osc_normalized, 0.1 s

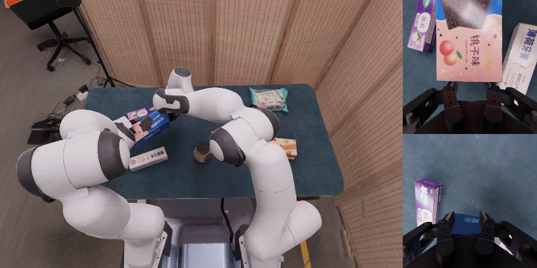R 565 219 114, -3 33 -94, -72 -66 -21, 45. L 407 391 110, 32 -5 -95, -72 -67 -21, 45. Camera -124 -10 1124, 50 4 -86, 6 -100 -1

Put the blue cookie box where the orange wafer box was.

[-0.047, 0.064, -0.002, 0.002, 0.003, -0.033, -0.06, -0.027, 0.083, -0.001, 0.000, 0.001, -0.038, -0.06]
